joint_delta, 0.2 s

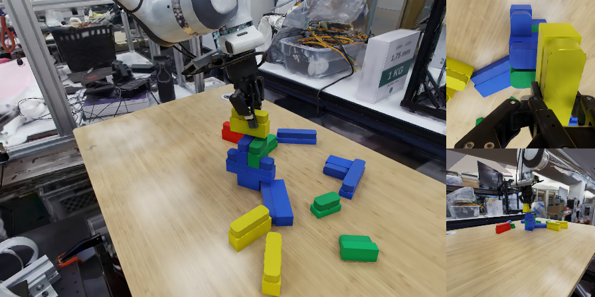R joints 9 14 1 -116 -18 134 84, 612 57 182, 12 -21 -97, 89 46 1, 31. Camera 233 -405 494, 43 71 -55, 83 -55 -6

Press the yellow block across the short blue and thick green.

R502512498500493507511486
